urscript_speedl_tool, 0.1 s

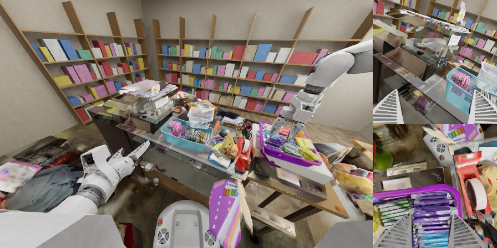R 492 379 410, 0 100 0, -81 0 59, 64. L -229 385 335, 1 33 95, 95 -31 10, 119. Base. Camera 593, 1 60 80, 100 -2 0

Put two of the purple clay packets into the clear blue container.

speedl(in_tool([0.041, 0.075, -0.009, 0.00, 0.04, 0.02]), a=5) # right
rq_move(128) # right
speedl(in_tool([0.000, 0.000, 0.000, 0.00, 0.00, 0.00]), a=5) # left
rq_move(3) # left
set_base([0.000, 0.000, 0.00])
